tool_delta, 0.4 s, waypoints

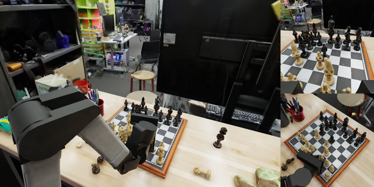R 35 501 504, 19 31 93, 98 1 -20, 33. Camera 566, 1 49 87, 100 -3 0

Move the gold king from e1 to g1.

R505504459496490516499
